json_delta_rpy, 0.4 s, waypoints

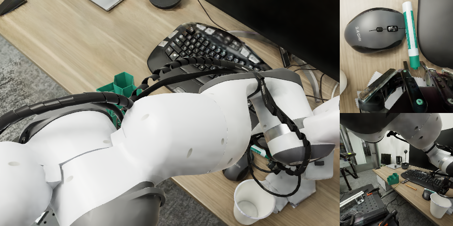R 723 -207 14, 2 23 -97, 100 7 4, 27. Camera 257 -294 873, 37 37 -85, 71 -70 0

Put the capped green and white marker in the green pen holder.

{"arm": {"position": {"x": -5.3, "y": 6.0, "z": 2.3}, "rotation": {"roll": 1.0, "pitch": -0.2, "yaw": 0.9}, "grip": 0.00}}
